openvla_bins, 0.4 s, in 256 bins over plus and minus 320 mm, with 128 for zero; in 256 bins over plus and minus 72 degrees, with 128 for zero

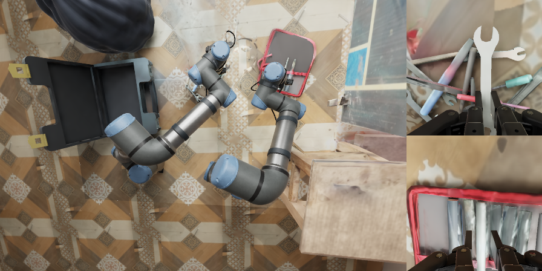R 419 -289 1041, 44 -10 89, -87 -30 40, 22. L 48 -335 1071, -8 1 100, 100 -6 8, 11. Camera 1175, -12 20 -97

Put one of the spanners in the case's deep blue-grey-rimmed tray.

128 128 128 128 128 128 64 57 112 118 133 139 84 1
